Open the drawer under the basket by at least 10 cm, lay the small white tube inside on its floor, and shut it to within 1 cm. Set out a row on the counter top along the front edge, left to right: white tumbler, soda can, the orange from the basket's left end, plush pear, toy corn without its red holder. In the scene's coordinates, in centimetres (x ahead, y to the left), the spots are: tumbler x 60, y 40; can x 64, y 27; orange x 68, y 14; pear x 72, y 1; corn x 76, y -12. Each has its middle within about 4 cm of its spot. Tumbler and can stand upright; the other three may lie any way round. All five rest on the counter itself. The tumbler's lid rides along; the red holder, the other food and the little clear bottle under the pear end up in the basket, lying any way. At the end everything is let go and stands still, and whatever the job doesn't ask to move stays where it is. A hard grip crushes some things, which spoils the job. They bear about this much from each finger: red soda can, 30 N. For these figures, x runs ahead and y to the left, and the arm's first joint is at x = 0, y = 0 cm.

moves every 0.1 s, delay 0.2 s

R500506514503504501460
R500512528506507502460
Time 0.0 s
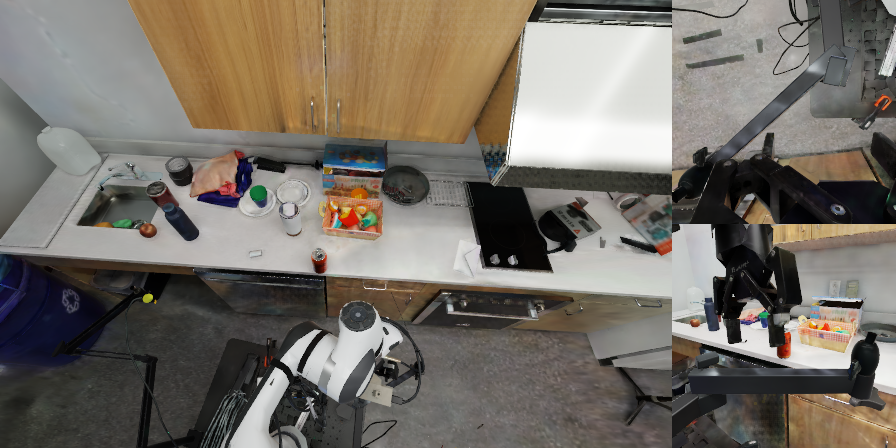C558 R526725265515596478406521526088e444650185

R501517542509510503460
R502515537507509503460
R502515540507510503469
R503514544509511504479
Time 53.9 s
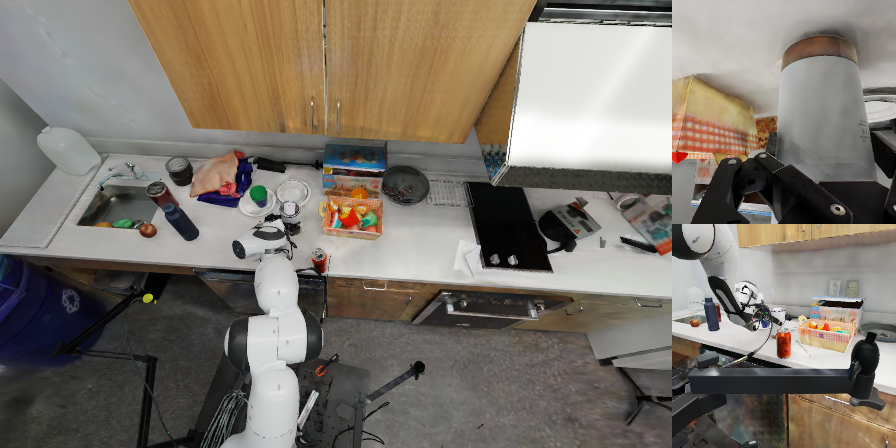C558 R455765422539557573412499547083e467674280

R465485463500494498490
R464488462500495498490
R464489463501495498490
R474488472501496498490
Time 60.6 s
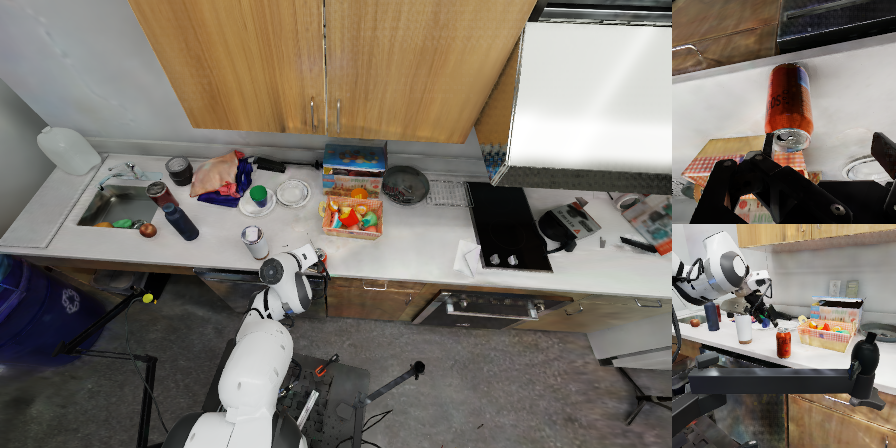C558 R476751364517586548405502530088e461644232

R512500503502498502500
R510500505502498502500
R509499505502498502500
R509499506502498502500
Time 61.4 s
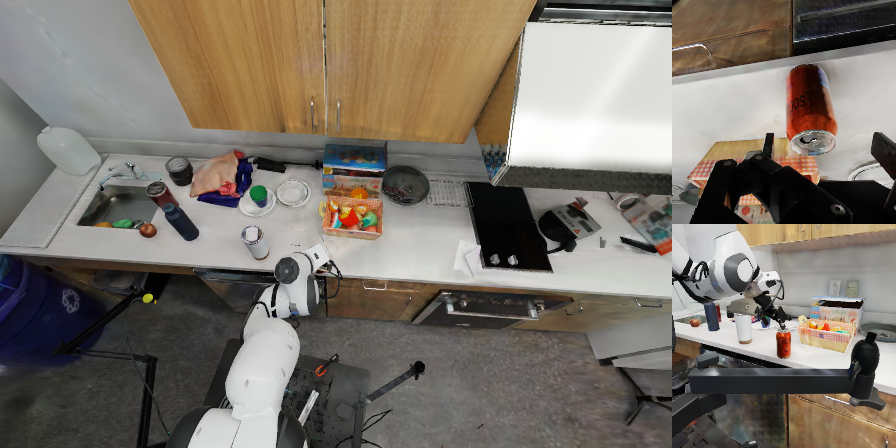C558 R483752364514587547404501527088e463644233

R501496507503499501500
R502496507503499501500
R502495507503500501500
R502496505
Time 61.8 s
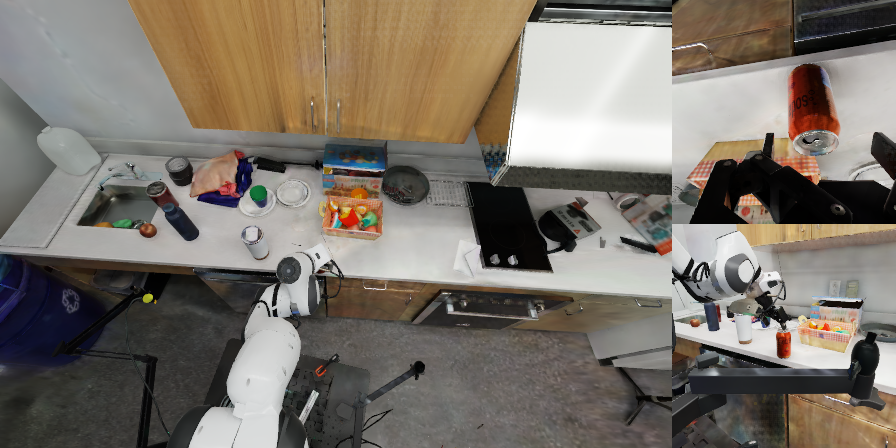C558 R483752364514587547404501526088e463644233

R501498504
R500499502
hold
hold
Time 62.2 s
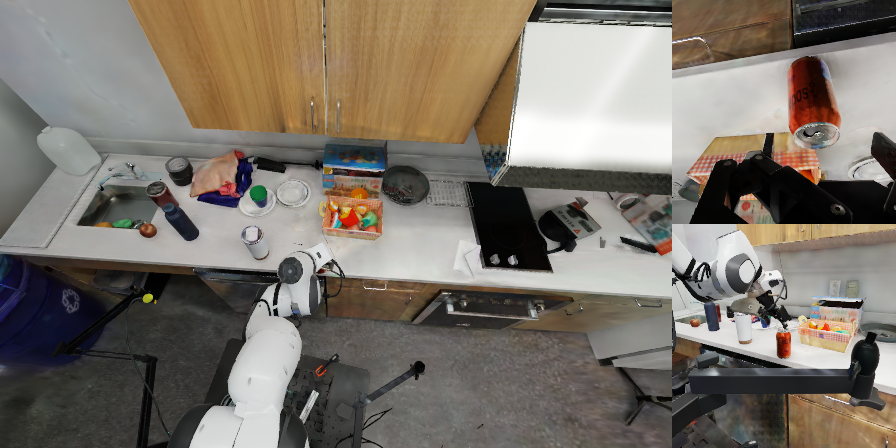C558 R484751365513586549404500527088e463644233

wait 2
R502512506
R503523512
R503524512
R504527515
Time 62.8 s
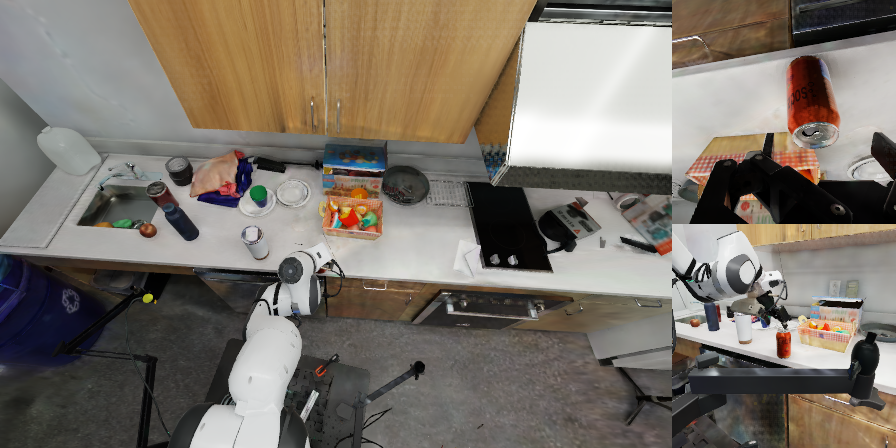C558 R484752366513586549403500526088e464645235

R505525515
R505521515
R503514511
R502512510
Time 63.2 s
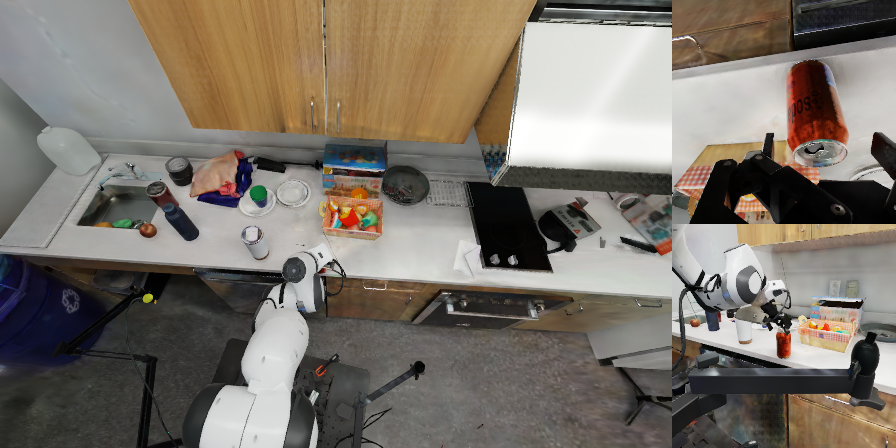C558 R485760369513586549403500525088e466647241

R501510508
R501509507
R501509507
R501509507
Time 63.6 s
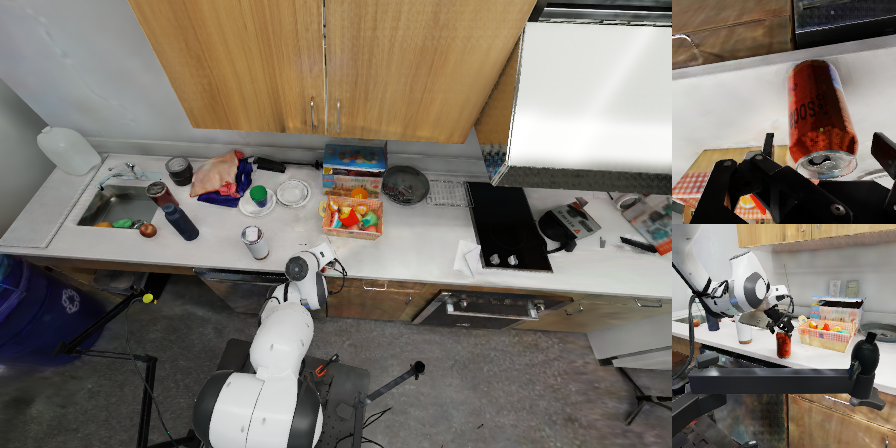C558 R486764372513587549403500525088e468649246

R501509507
R501509506
R501506505
R500503503
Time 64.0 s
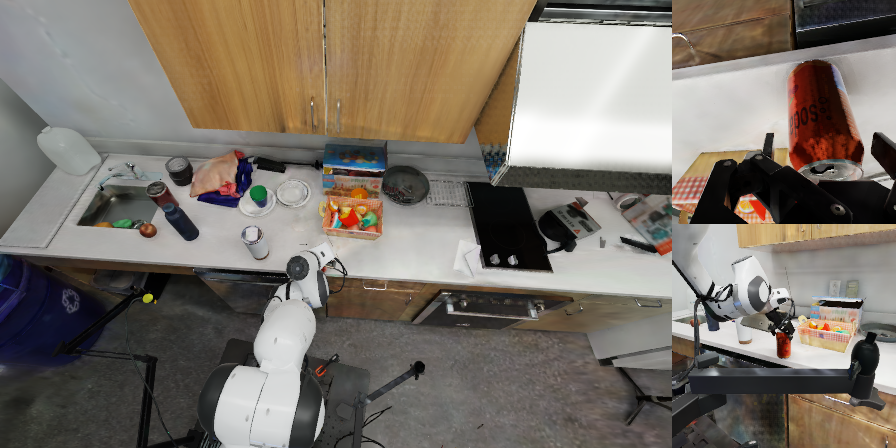C558 R486766373513587549403500525088e469650249

hold
hold
hold
hold
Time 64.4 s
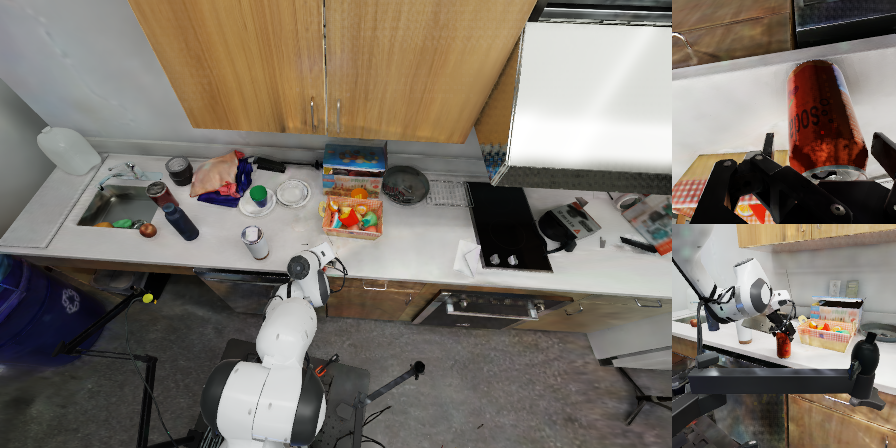C558 R486768374513587549403500525088e469651250

hold
hold
hold
hold
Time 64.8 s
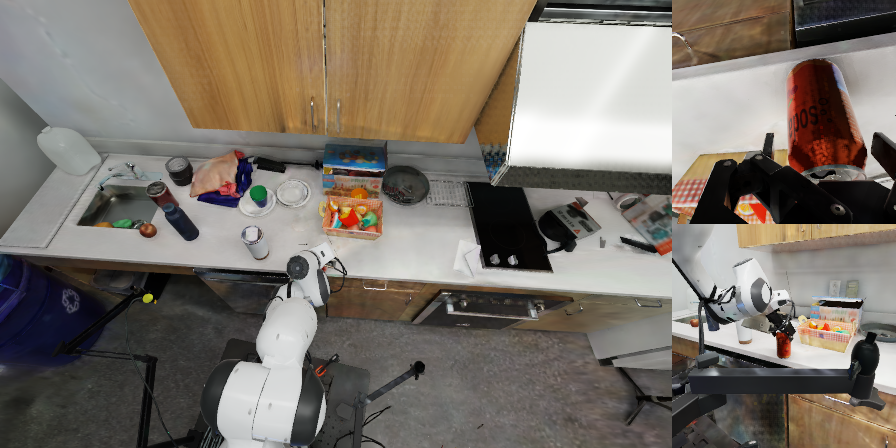C558 R486768374513586549403500526088e469651250

hold
R500500500500499500477
R500500500500499500477
R500500500500499500480
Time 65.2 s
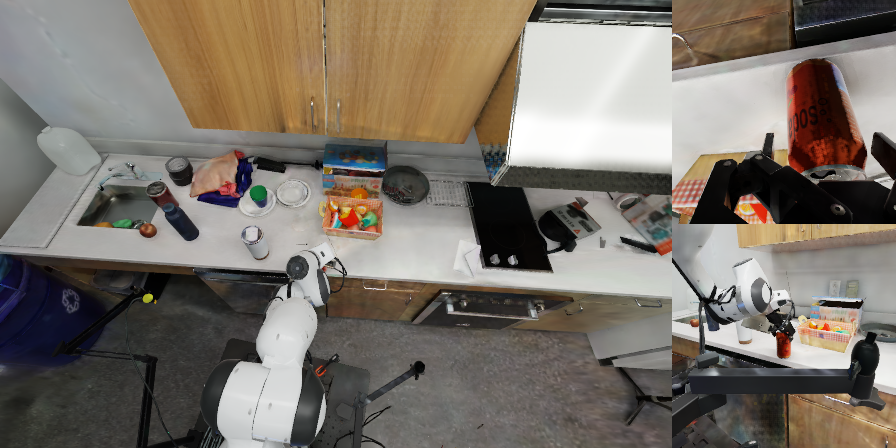C558 R486768374513586549404500527087e469651250

R500500500500499500490
hold
hold
hold
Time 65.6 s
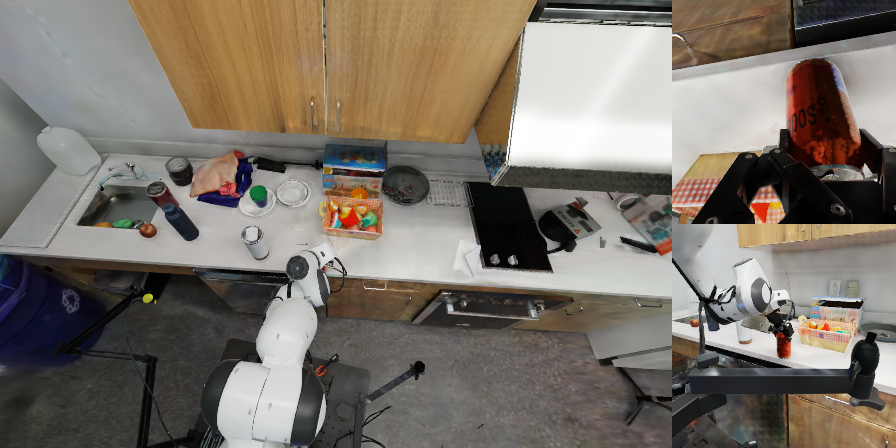C558 R486767375513586549404500527065e469651250

hold
hold
hold
hold
R500487499
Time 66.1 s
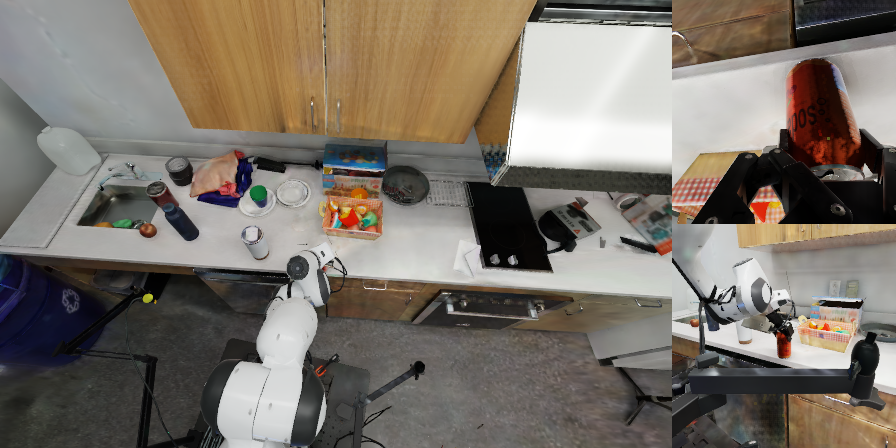C558 R486767375513586549403500526065e469651250

R500473499
R500473499
R501478496
R502487493498501498500
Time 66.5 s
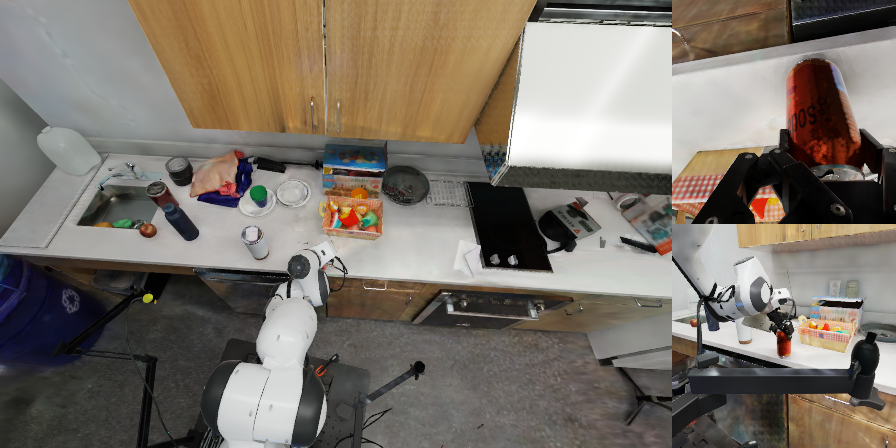C558 R486765376511586550403498525065e470650250

R502494491497501499500
R502497491497501499500
R501498491497501499500
R501497492497501499500
